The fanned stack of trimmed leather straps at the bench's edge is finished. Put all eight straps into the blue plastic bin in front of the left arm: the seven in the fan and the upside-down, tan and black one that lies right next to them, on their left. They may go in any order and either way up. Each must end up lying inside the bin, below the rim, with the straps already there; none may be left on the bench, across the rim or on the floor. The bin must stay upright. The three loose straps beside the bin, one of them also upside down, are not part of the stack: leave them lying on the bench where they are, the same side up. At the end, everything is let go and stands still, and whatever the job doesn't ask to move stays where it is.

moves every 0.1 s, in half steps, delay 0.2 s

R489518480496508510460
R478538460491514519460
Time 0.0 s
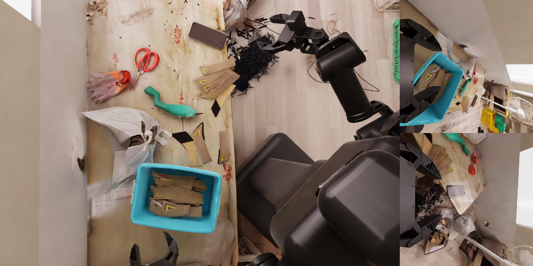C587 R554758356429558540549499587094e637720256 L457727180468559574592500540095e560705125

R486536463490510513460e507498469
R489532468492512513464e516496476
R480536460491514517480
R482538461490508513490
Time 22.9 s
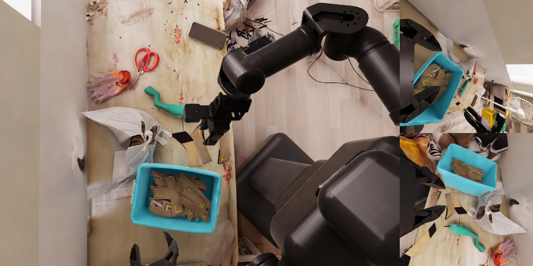C587 R503749257470588462483534593049e587672316 L457727180468559574592500540095e560705125

R518530539513480496500
R524538550515474496500e496496499
R520530540513480496500e498498500
R521530536513480496500
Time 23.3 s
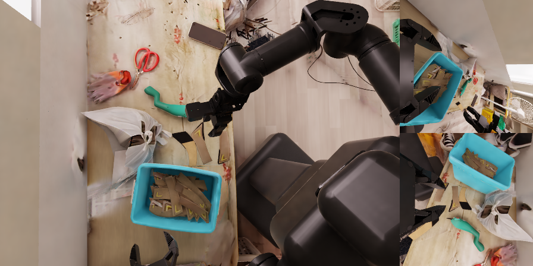C587 R507756266478592467467525591049e586670316 L457727180468559574592500540095e560705125

R525538546515474496500
R520530538512480498500
R521532536512480498500
R523542544515474496500
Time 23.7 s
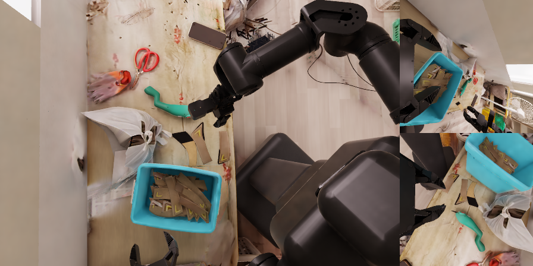C587 R511763274484595473454517587049e585668316 L457727180468559574592500540095e560705125

R522536538511480496500
R521540536511480496500
R521548546515476496500
R524546538513480496500
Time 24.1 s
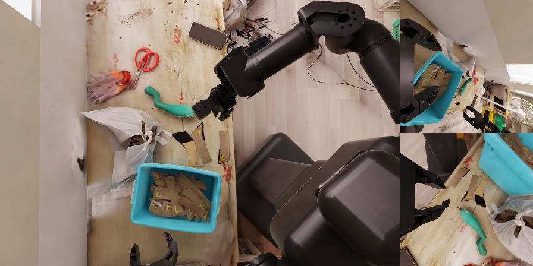C587 R515770282489597479441511580049e584666316 L457727180468559574592500540095e560705125

R522546538513480496500e499514494
R518550537513478496500
R522550530511482496500
R515532521507490497500
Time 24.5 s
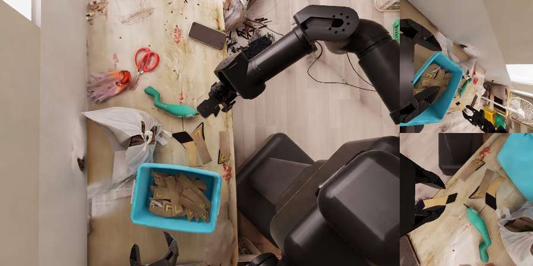C587 R518779290494599487429505570049e583667315 L457727180468559574592500540095e560705125

R513526518507492497500
R509526518506490499500
R514526514505490497500
R512520514505492497500
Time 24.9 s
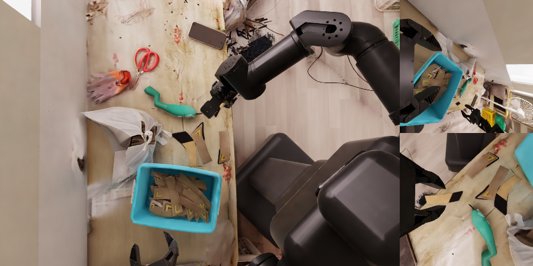C587 R520785295496600492423502564049e582669314 L457727180468559574592500540095e560705125

R508516511504492499500
R507514507502494498500e506514499
R507514507502496498500e506516499
R507514507502498498500
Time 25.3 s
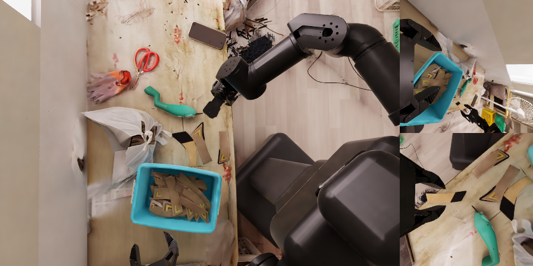C587 R521789297497600495419501559049e582670313 L457727180468559574592500540095e560705125

R506512511504496499500
R507512507
R506508503
R502504502
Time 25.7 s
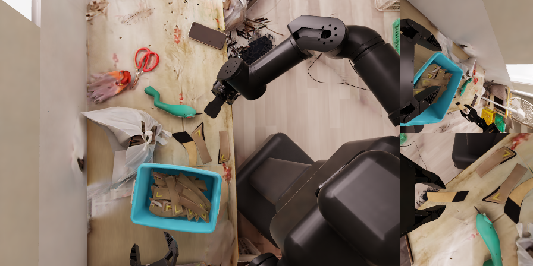C587 R522791299498600497418500557049e582671313 L457727180468559574592500540095e560705125

hold
hold
hold
hold
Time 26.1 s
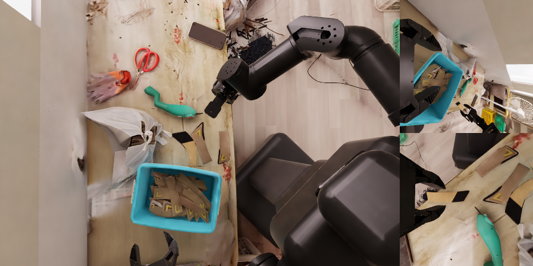C587 R522792299498600497418500557049e582672313 L457727180468559574592500540095e560705125

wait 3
R500506498
R501512496
R501512496
R498512498
R498512500
R498512498
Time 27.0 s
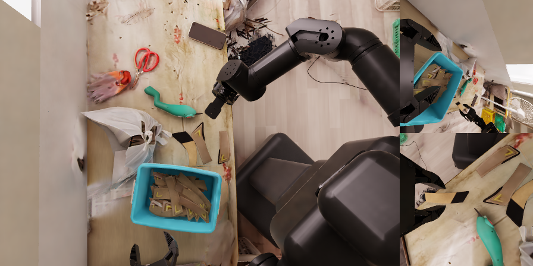C587 R523794299499600497418500557049e582673312 L457727180468559574592500540095e560705125

R498512500
R498514498e507518495
R500510500e509518497
R502508498
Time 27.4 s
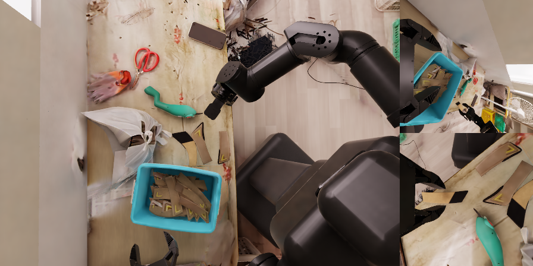C587 R522796298498600497417500556049e581675311 L457727180468559574592500540095e560705125

R499508504
R500506502
R498504500
R498504500
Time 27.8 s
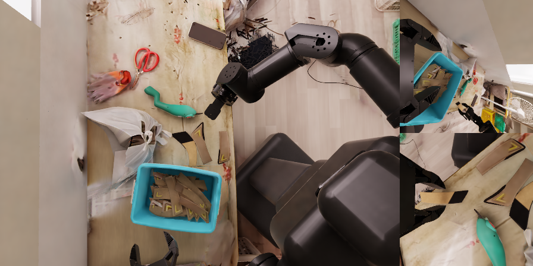C587 R522798298498600497417500556049e582678310 L457727180468559574592500540095e560705125

R498504500
R500504500
R500504500
R500504500e508512499
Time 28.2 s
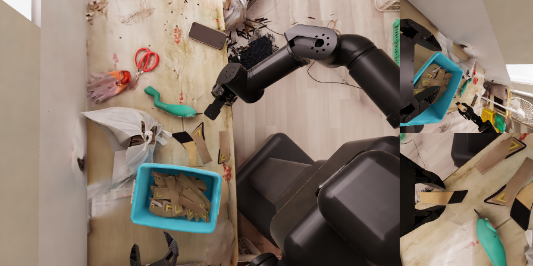C587 R522799298498600497418500557049e582678309 L457727180468559574592500540095e560705125

R498504500e508512499
R500504498
R500502502
R500502502
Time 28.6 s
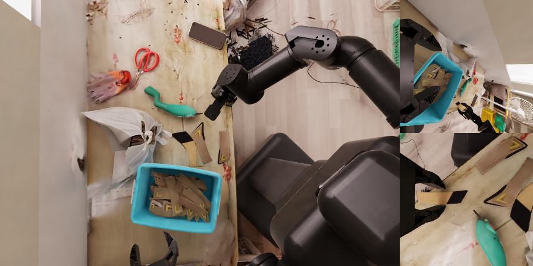C587 R522800298498600497417500556049e583680309 L457727180468559574592500540095e560705125

R500500500
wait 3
R500500500500500500476
R500498500500500500476
R502500500500500500481
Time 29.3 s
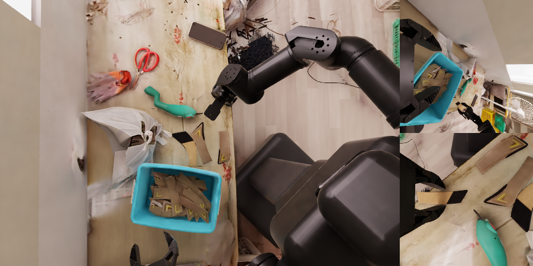C587 R522800298498600497417500556047e583680309 L457727180468559574592500540095e560705125

R502498500500500500489
R502496502500500500489
R500498500500500500489
hold
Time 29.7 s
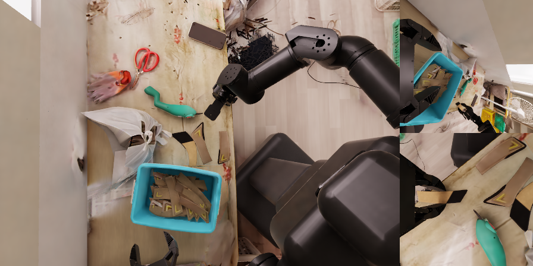C587 R522799298498600497417500556037e583680309 L457727180468559574592500540095e560705125

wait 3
R497470493498504500490
R492442487496508499490
R482420473491516503490
R482418463487522504490
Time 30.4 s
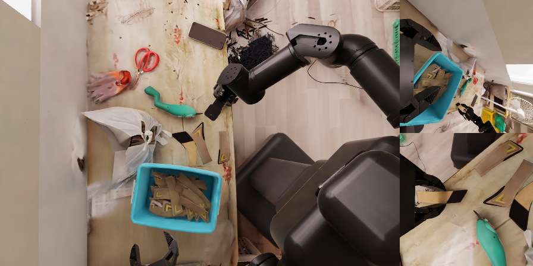C587 R523796297499600496419502558037e584678311 L457727180468559574592500540095e560705125

R479414452485528504490
R476410446483532503490
R470410434481534505490e514518500
R469416430481534503490e510532489
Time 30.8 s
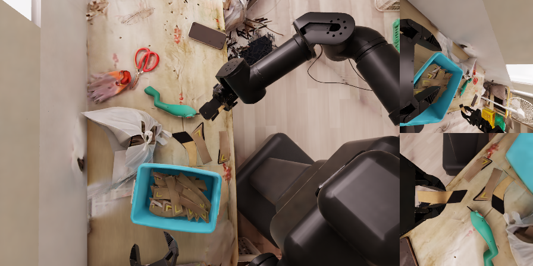C587 R520780289497599488431506572037e586674314 L457727180468559574592500540095e560705125

R465424415479534503490
R458426410479534505490
R458430406477536504490
R458430406477536502490e474536457
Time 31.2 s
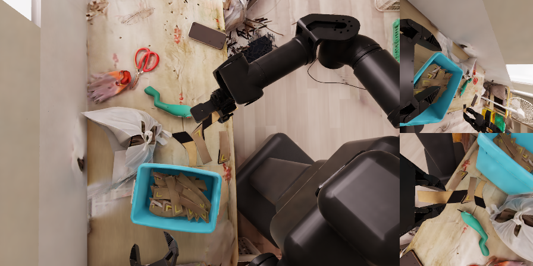C587 R514763275491597478450515586037e586680311 L457727180468559574592500540095e560705125

R458434410479536503490
R456434410481538503490
R462448409480536501490
R468464418482532499490e496498497
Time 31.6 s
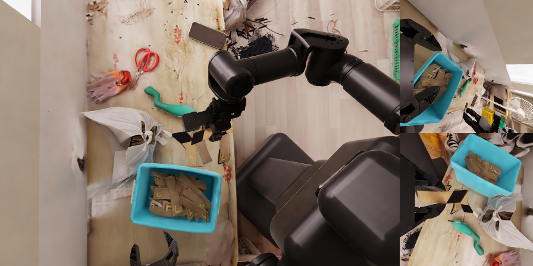C587 R507751257482593469470525592037e582688303 L457727180468559574592500540095e560705125

R479482430488524500490e499494504
R483492439492520501490
R485498429490520500490
R486502425488520500490
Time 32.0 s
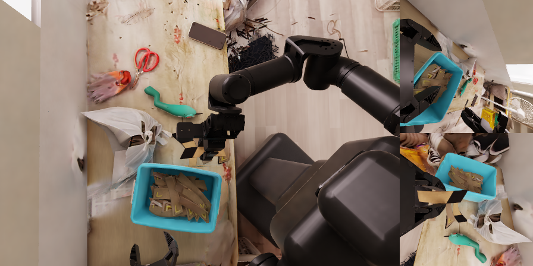C587 R500744241474589463491536593037e581690300 L457727180468559574592500540095e560705125

R492500448492510501490
R492502450492510501490e498508489
R483504443492518501490e497512481
R487508427492518501490
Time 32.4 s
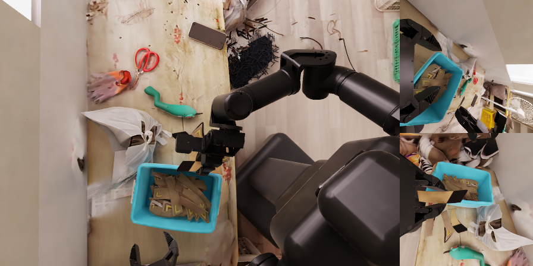C587 R497744229469587461501542591037e581696295 L457727180468559574592500540095e560705125

R492506448494510501490
R492506448492512501490
R483506441490518500490
R488508421488518500490e496522461
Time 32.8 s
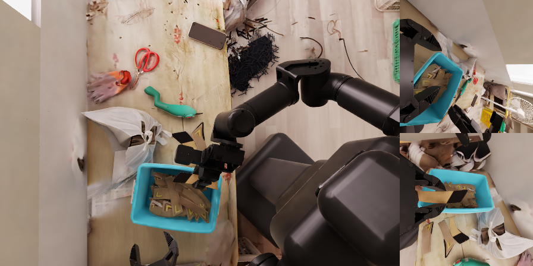C587 R494745218464584460511546588037e581699290 L457727180468559574592500540095e560705125

R493506452492512501490e494504487
R494520461494512501490
R487534455492518501490
R497530455492512499490
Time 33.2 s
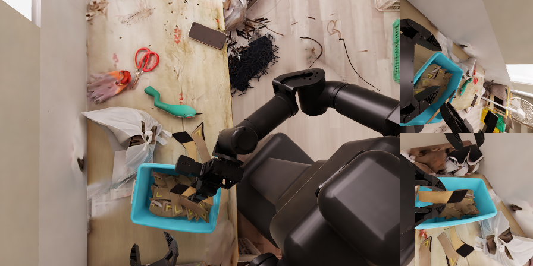C587 R491746207459582459521552583037e581703284 L457727180468559574592500540095e560705125

R500538476494510499490
R495546491494510501490
R504552488494508499490
R501534496498506500490
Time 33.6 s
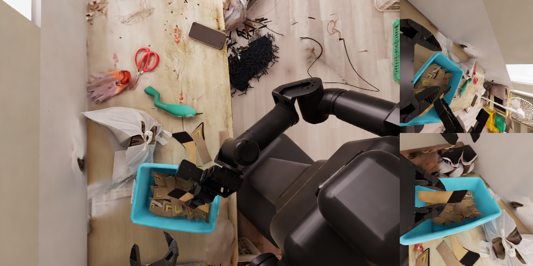C587 R489753201454579459528556578037e582707278 L457727180468559574592500540095e560705125

R500526498498506500490e499498504
R500524500e499496506
R502526502
R499522504500502500490
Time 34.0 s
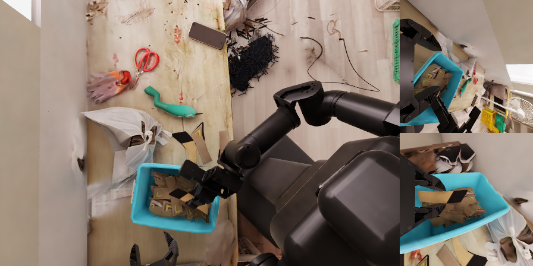C587 R489760199453578459531558575037e584708277 L457727180468559574592500540095e560705125

R500518502
R502516500498504500490
R500516500
R502516500
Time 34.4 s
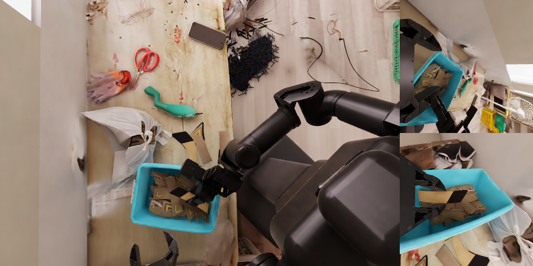C587 R489764199452578459532558575037e584708277 L457727180468559574592500540095e560705125

R500512502e495494505
R500504500e495494507
hold
hold
